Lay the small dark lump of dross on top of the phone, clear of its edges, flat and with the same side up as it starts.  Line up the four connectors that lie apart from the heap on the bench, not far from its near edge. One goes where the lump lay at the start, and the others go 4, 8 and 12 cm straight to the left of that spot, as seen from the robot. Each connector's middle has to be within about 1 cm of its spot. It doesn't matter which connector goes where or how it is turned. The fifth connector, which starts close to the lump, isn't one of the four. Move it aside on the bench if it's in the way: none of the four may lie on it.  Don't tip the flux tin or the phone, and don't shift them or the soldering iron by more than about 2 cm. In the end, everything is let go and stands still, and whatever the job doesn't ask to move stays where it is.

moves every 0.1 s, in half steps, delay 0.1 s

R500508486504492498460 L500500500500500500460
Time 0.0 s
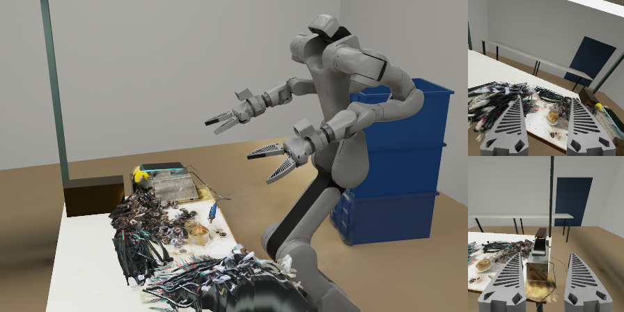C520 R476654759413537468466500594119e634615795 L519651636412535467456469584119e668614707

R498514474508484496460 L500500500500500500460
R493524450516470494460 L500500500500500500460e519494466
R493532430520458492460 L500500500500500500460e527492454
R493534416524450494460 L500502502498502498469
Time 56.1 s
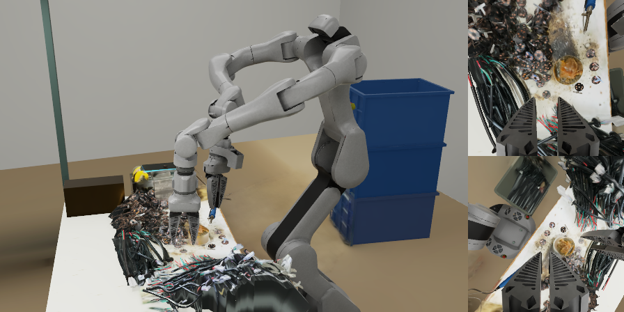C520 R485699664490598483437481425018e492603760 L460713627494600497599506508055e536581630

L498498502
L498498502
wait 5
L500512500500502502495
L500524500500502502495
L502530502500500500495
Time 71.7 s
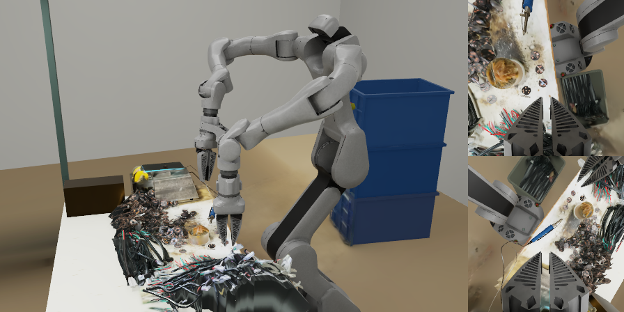C520 R474692709490598484437481425018e492593806 L498718632499600499600501508018e558577610

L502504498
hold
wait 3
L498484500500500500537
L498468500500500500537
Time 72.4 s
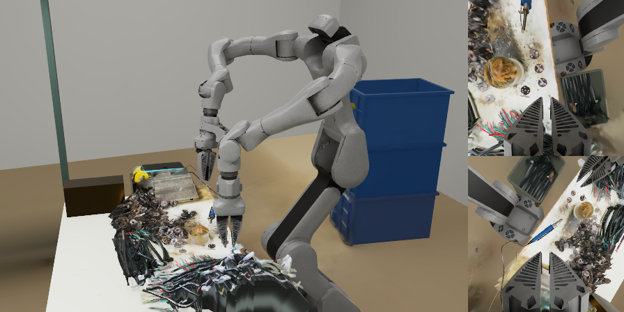C520 R474692709490598484437481425018e492593806 L498717632499600499600501508035e558577610

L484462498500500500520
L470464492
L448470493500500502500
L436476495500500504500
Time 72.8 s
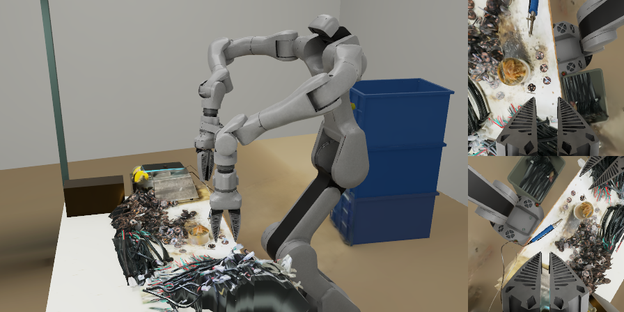C520 R474692709490598484437481425018e492593806 L494712631499600498600501508054e557575610

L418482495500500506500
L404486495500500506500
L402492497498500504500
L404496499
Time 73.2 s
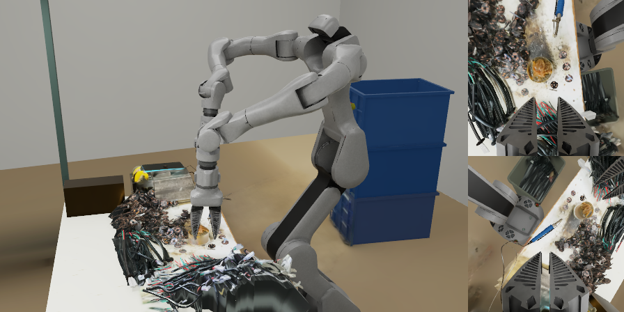C520 R474692709490598484437481425018e492593806 L473708628494600496599506508054e547575618

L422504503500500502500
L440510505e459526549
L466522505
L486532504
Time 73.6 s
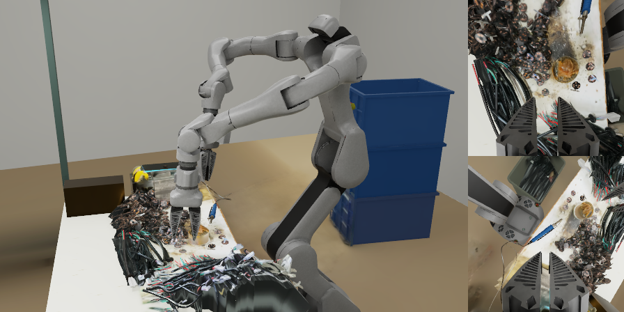C520 R474692709490598484437481425018e492593806 L460709627492600496599508508054e539579626

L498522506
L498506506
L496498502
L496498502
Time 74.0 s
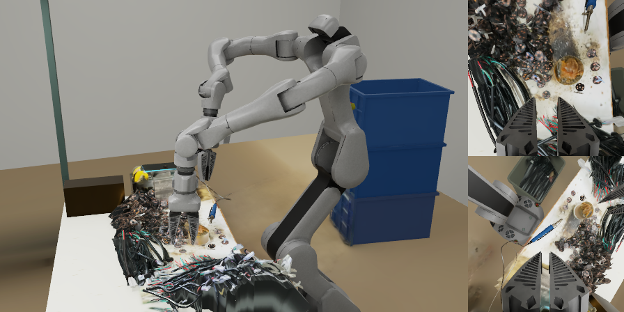C520 R474692709490598484437481425018e492593806 L460713628493600496599507508054e537582629

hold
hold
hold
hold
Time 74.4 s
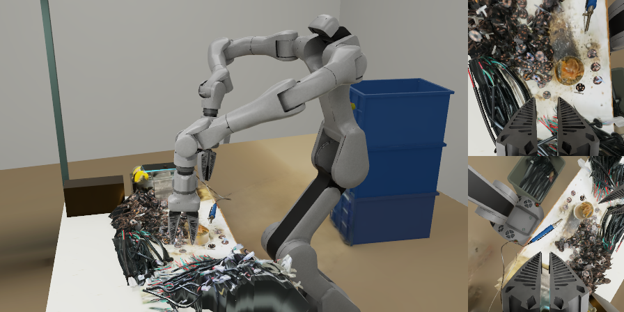C520 R474692709490598484437481425018e492593806 L459713628493600497599507508054e537582630

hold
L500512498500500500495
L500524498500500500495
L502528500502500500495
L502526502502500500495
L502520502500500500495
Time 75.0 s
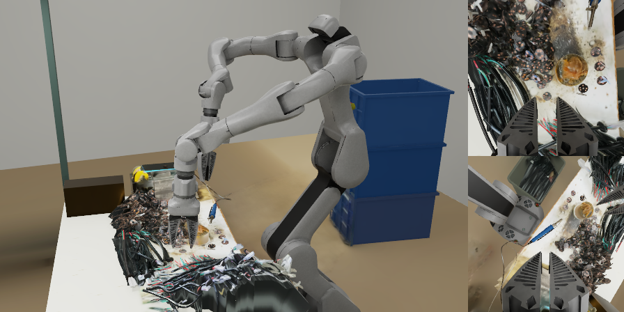C520 R474692709490598483437481425018e492593806 L459717627493600497599507508048e536584631

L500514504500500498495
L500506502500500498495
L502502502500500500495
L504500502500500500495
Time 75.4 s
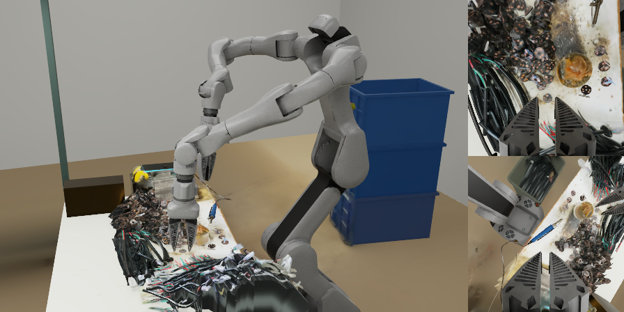C520 R474692709490598483437481425018e492593806 L459719628493600497599507508040e535586633

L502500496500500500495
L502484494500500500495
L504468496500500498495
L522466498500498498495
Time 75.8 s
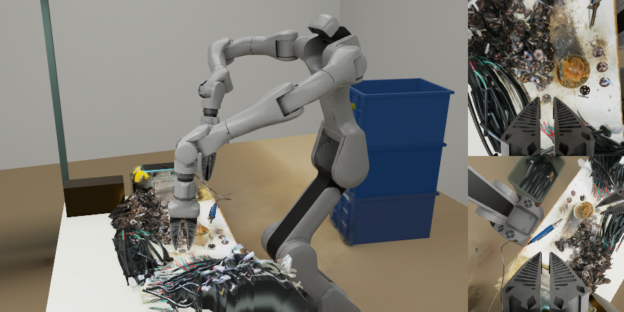C520 R474691709490598483437481425018e492593806 L459716628493600497600507507031e537584630

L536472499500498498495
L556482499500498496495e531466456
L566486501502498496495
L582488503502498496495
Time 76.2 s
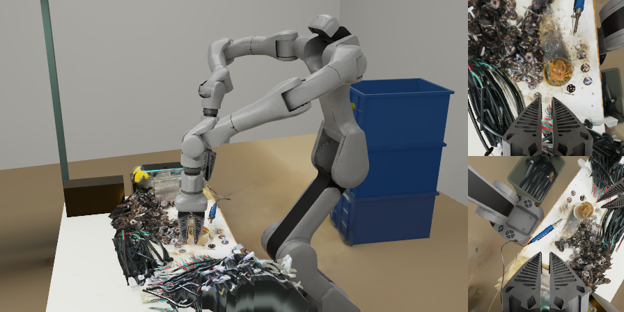C520 R474691709490598483437481425018e492593806 L468713629495600498600505507024e541579624

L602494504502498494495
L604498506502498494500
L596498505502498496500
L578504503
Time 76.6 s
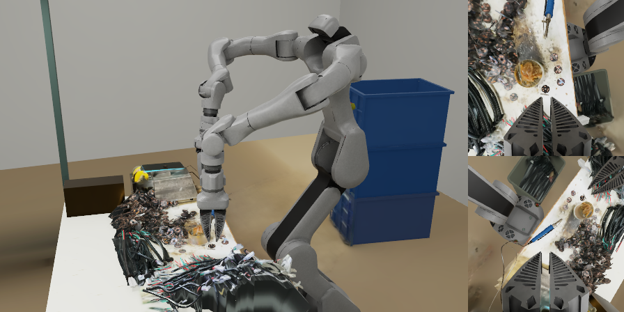C520 R474691709490598483437481425018e492593806 L487712632499600499600501507018e551575614

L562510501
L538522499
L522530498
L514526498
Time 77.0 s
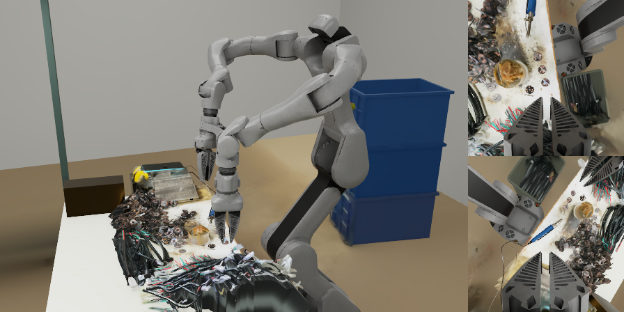C520 R474691709490598483437481425018e492593806 L497716633499600500600501507018e558575610

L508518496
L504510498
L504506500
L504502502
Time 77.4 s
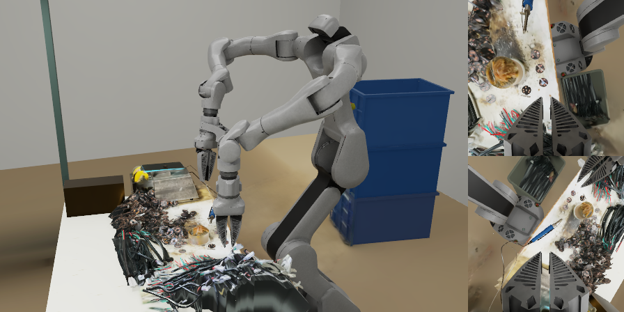C520 R474691709490598483437481425018e492593806 L498718632499600499600501508018e558577610

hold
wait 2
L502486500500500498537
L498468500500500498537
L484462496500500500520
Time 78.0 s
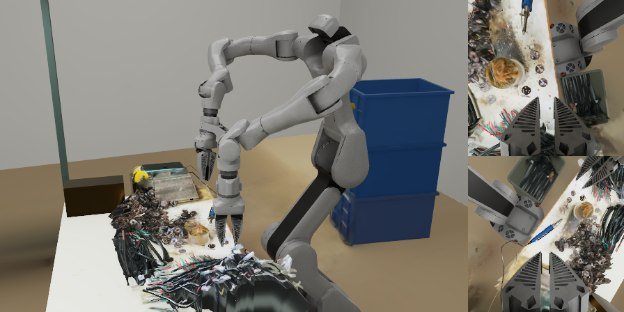C520 R474691709490598483437481425018e492593806 L498716632500600499600501507044e557576610

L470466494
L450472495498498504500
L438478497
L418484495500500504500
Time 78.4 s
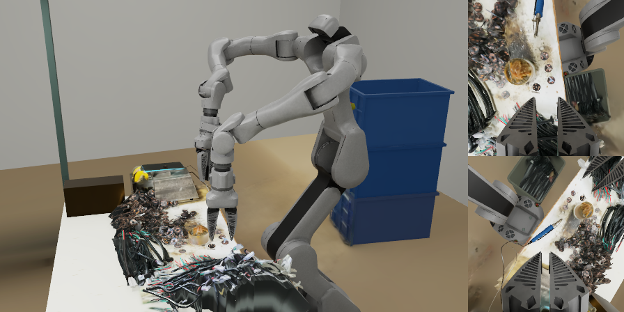C520 R474691709490598483437481425018e492593806 L488710630497600498600503508054e554574613

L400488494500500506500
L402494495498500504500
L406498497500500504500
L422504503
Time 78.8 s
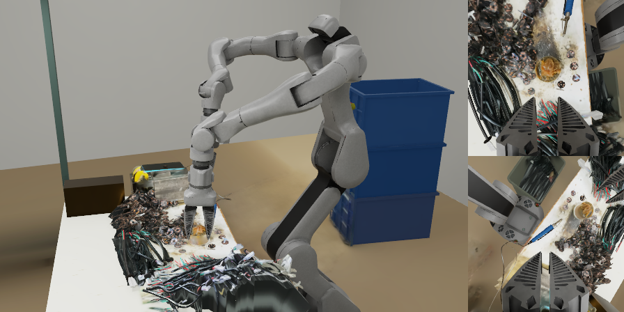C520 R474691709490598483437481425018e492593806 L467708627493600496599508508054e544576621

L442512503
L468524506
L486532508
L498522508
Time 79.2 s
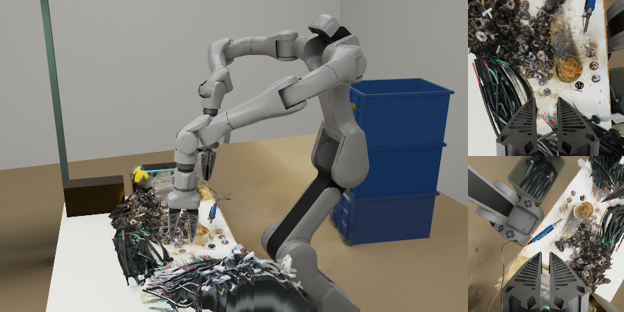C520 R474691709490598483437481425018e492593806 L459711627492600496599508508054e537579628

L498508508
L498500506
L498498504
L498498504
